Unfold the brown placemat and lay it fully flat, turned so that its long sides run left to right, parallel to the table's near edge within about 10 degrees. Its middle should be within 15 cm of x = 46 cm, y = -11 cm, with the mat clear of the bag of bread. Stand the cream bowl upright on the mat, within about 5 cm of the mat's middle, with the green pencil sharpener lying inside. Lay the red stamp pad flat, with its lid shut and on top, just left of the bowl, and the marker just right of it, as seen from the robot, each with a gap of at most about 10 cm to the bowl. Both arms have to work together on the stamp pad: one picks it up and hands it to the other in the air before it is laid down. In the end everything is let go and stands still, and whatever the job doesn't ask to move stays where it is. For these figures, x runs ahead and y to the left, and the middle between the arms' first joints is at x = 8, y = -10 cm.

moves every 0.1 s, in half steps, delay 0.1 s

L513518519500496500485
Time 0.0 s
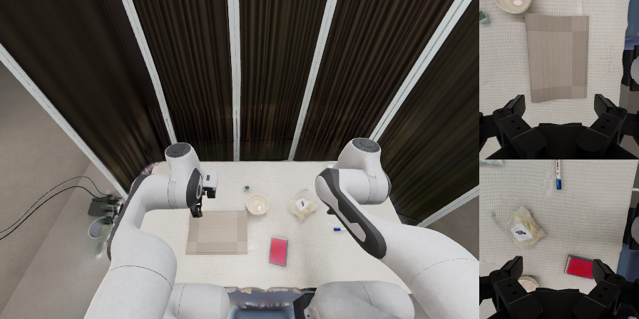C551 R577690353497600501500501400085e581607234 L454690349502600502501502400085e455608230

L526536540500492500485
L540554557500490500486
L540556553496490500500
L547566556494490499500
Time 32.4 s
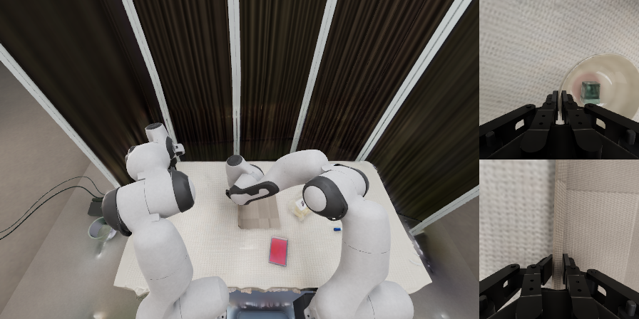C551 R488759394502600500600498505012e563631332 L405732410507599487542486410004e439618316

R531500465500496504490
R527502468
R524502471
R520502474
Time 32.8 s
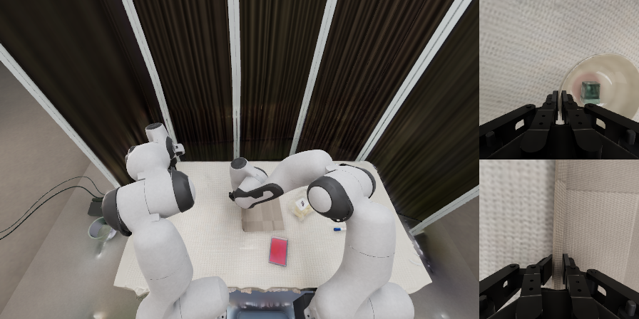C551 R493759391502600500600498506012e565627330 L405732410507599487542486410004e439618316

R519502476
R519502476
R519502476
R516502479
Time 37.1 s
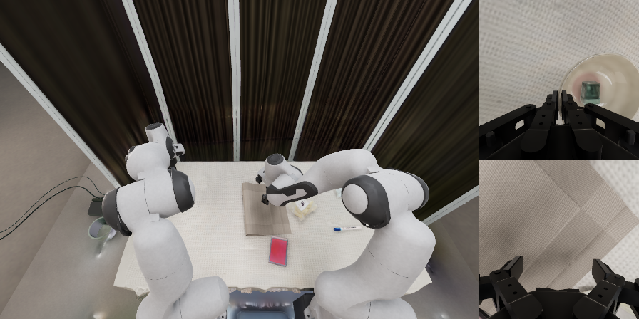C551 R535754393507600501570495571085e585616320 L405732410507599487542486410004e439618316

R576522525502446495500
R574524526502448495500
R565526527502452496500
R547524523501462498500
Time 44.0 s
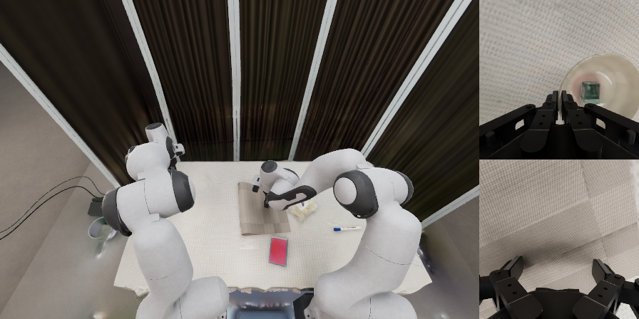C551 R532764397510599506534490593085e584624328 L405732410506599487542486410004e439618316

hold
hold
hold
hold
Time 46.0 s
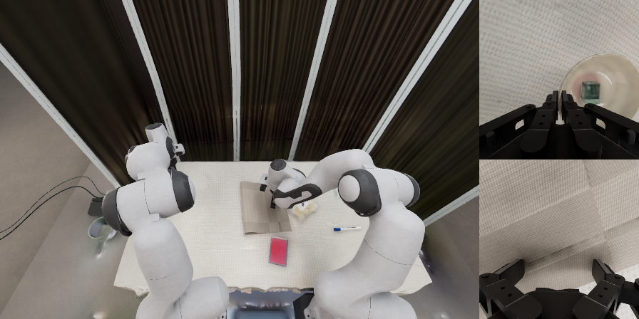C551 R541767398509600504534493594085e588625329 L405732410506599487542486410004e439618316

R536496498
R535496500
R531496499
R528496497
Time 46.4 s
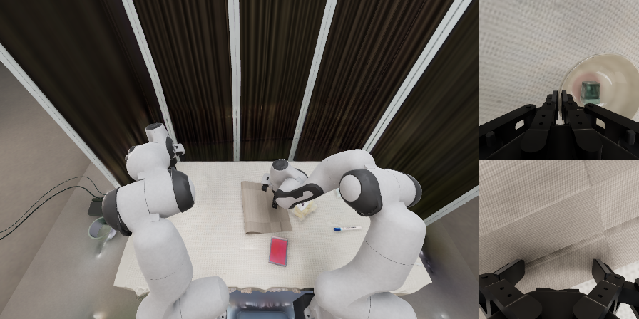C551 R543767399508600504534493594085e589625329 L405732410506599487542486410004e439618316

R524496495
R522496495
R522494495
R520494494
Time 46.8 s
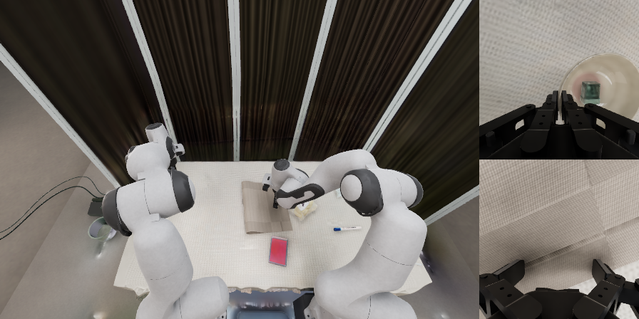C551 R544767399508600505534493594085e589625329 L405732410506599487542486410004e439618316

R518494493
R516494494
R514494493
R514494493
R512484497
R511474500
R507464503
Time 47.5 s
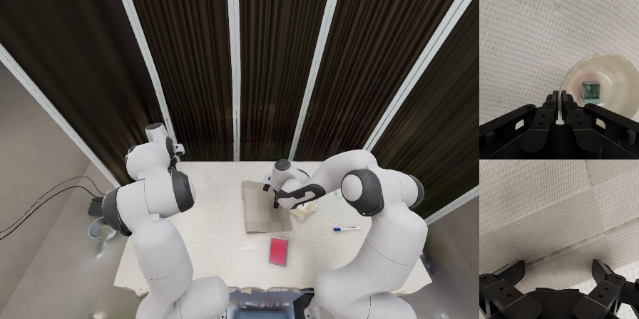C551 R545767399507600505534493594085e590625328 L405732410506599487542486410004e439618316

R504456506
R513458506
R523462503
R537472501
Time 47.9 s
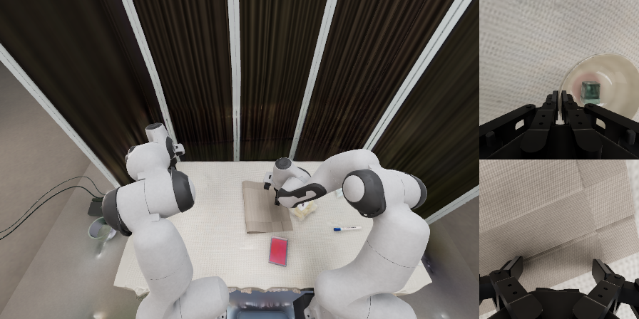C551 R546764401508599507533491594085e590624327 L405732410506599487542486410004e439618316

R542478499
R532480497
R526482496
R519482497
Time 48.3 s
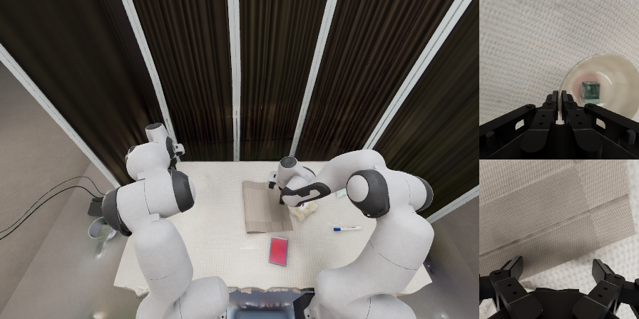C551 R552764401509599506533491594085e593623326 L405732410506599487542486410004e439618316

R508486497
R503490499
R496492498
R493496501
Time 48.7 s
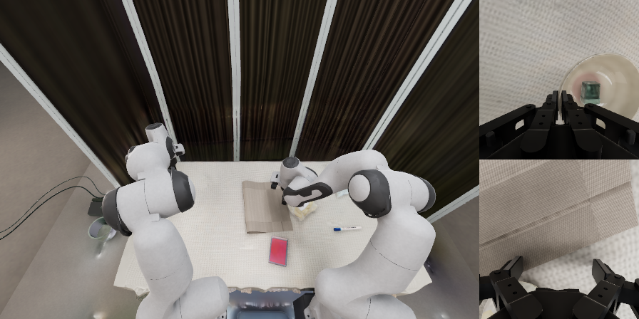C551 R555765401509599505533492594085e594623326 L405732410506599487542486410004e439618316

R488498501
R485500504
R481502504
R478504505
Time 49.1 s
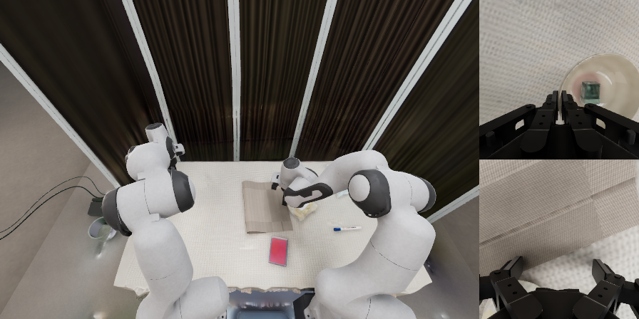C551 R555765400509599505533492594085e594623326 L405732410506599487542486410004e439618316

R478504505
R480504506
R480502506
R481502509
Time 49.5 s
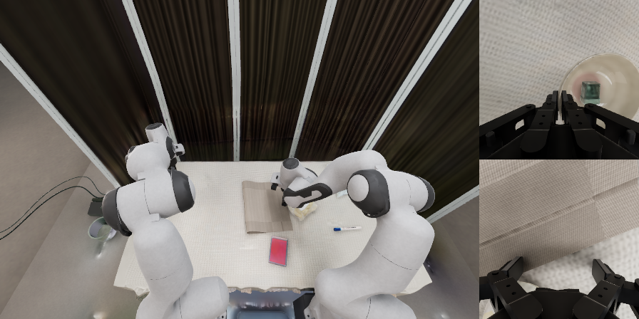C551 R555766400509599505533492594085e593623326 L405732410506599487542486410004e439618316

R482502507
R488500508
R492500508
R499500508
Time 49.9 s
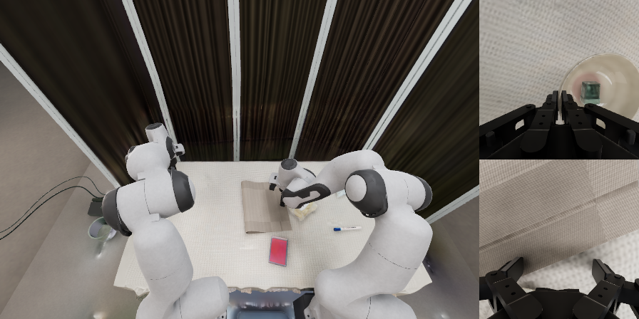C551 R552766400509599506533492594085e592623326 L405732410506599487542486410004e439618316

R502502505
R503502503
R503504503
R503504503
R492502503
R484500502
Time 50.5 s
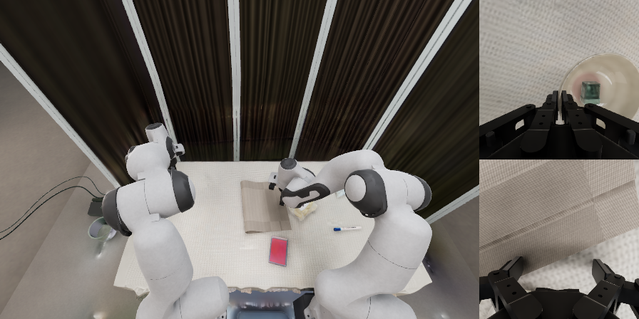C551 R552765401509599506533491594085e591623327 L405732410506599487542486410004e439618316

R471500500
R460498497
R450498493
R446498489
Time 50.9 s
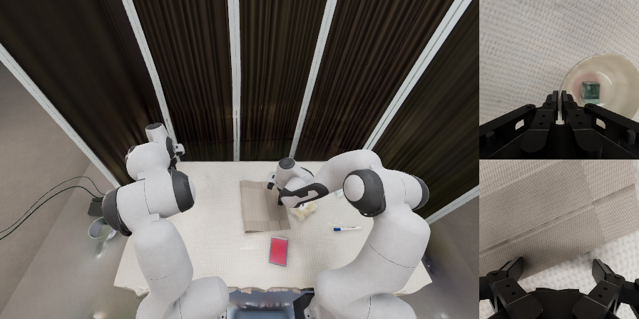C551 R549766402508599507534491594085e591624327 L405732410506599487542486410004e439618316

R443498486
R441498485
R439498484
R437498485
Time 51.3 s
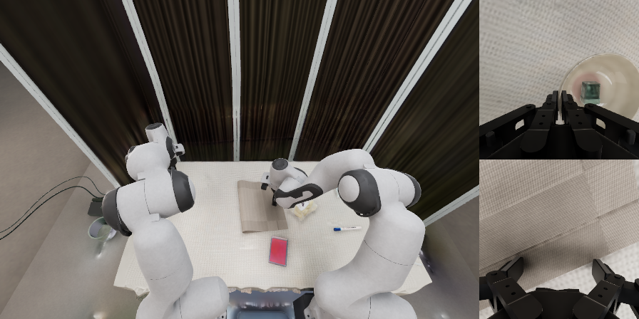C551 R541766401508599507533490594085e587625329 L405732410506599487542486410004e439618316

R432498485
R429496484
R425496482
R425496482
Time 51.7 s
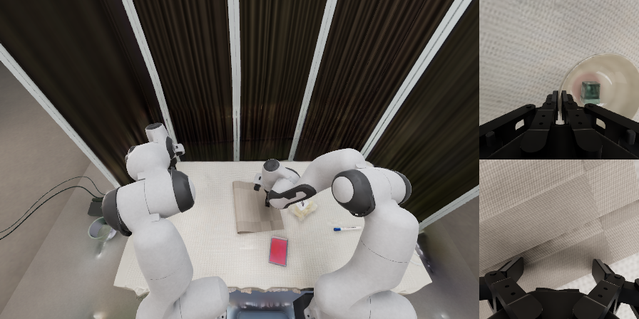C551 R532766400509599507533490594085e583626330 L405732410506599487542486410004e439618316

R425496482
R425496482
R425496482
R425496482
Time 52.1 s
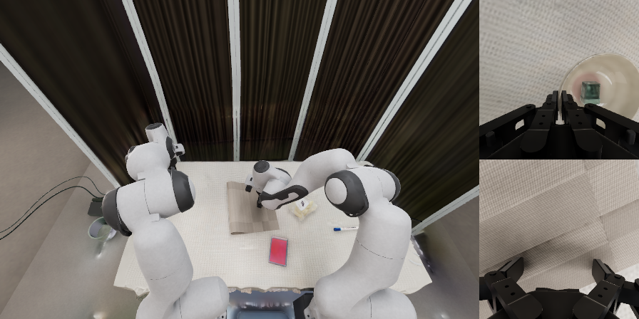C551 R521766398509599508533490594085e578627331 L405732410506599487542486410004e439618316

R425496482
R422496483
R422496483
R421496480494502499500
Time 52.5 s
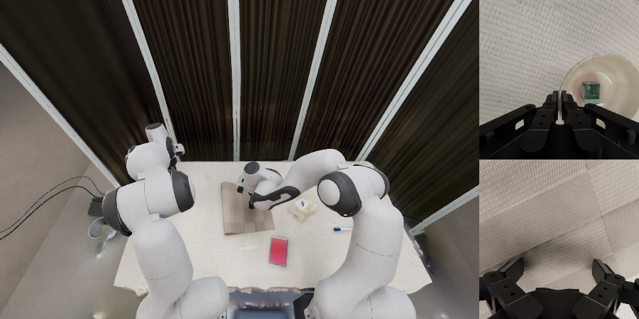C551 R511766397509599508533489594085e574629333 L405732410506599487542486410004e439618316

R421496480494502499500
R421494480494502499500
R421492480494502499500
R419488479493502501500
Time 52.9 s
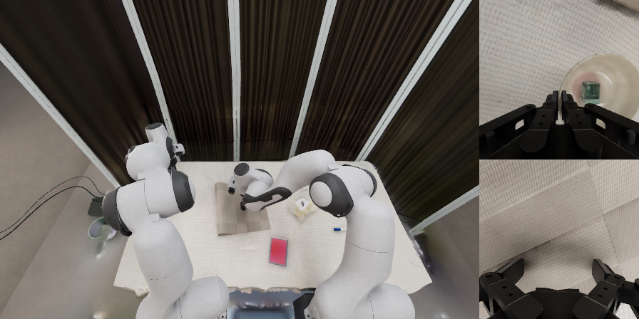C551 R501766396510599509532489594085e568632334 L405732410506599487542486410004e439618316

R418478479493502501500
R416470478493504501500
R409468477493504501500
R403468477493502501500
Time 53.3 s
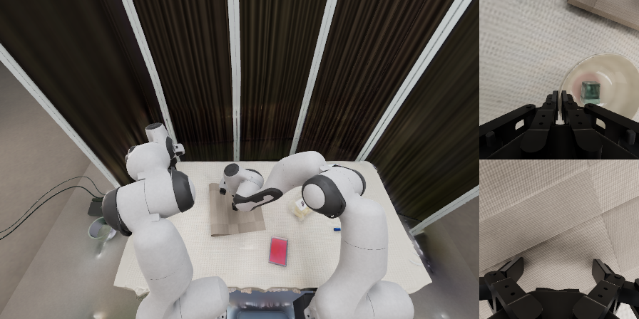C551 R490765395510599508533489594085e563635335 L405732410506599487542486410004e439618316

R403464477493502501500
R405458477494502499500
R426430480494502499500
R442402483493502501500
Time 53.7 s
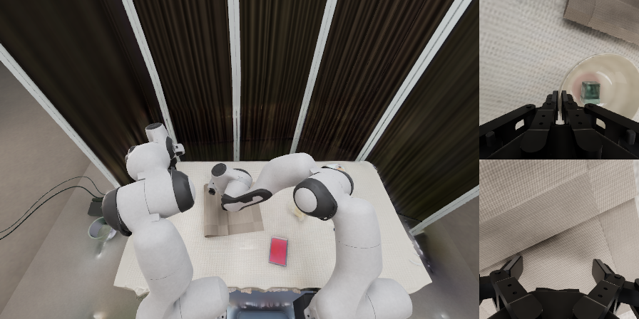C551 R476762393510599508533489594085e557637335 L405732410506599487542486410004e439618316

R472396479494514504500
R499396473496524505500
R528408462496538505500
R548418451496546505500
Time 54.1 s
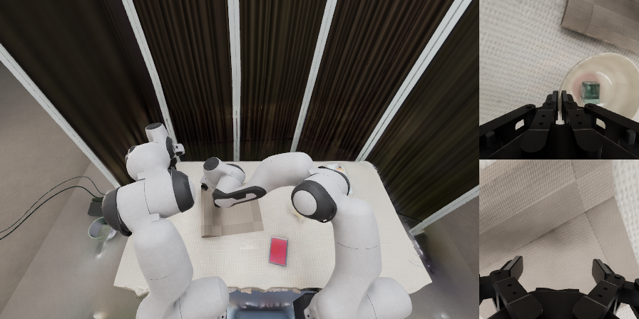C551 R469753392508599507540491591085e555635333 L405732410506599487542486410004e439618316

R559428441494550504500
R566432435496552505500
R565434433498552505500
R563436432498554505500
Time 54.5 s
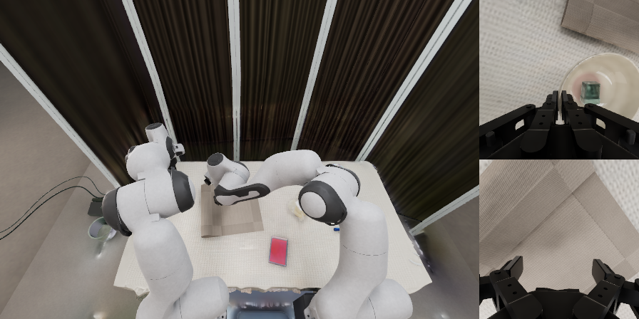C551 R474746389507600503563493578085e558628328 L405732410506599487542486410004e439618316

R563436432498554505500
R565436433499554506500
R565438433499554506500
R567438433499554506500
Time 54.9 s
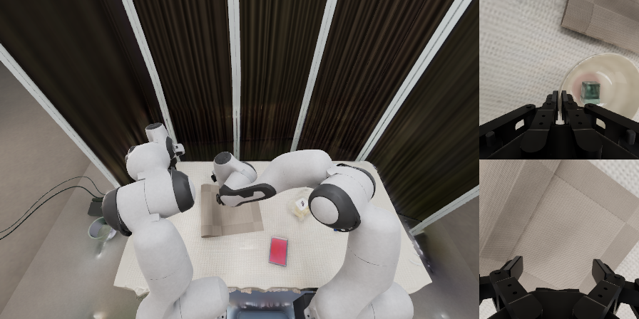C551 R480740384504600501582497557085e562620322 L405732410506599487542486410004e439618316

R567440433499554506500
R567442433500554504500
R556454444501538503500
R544466456502522501500
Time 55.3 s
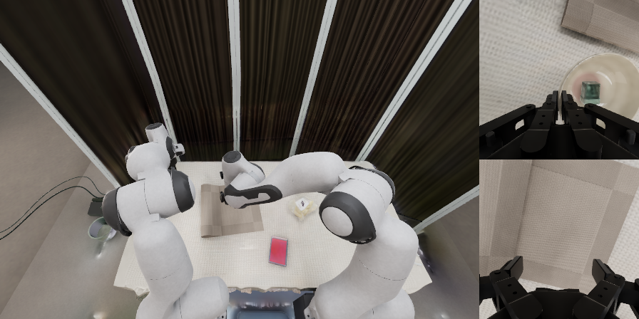C551 R486735378500600499594500533085e565613313 L405732410506599487542486410004e439618316

R531478464503510499500
R521484468
R517488471
R516486474
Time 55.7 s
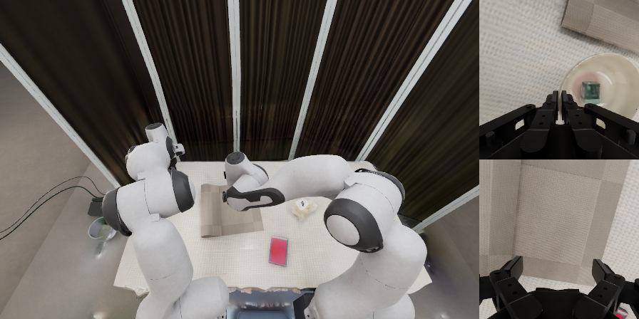C551 R489733376500600500596500527085e566610308 L405732410506599487542486410004e439618316

R516484479
R515484487
R510486493
R505490498
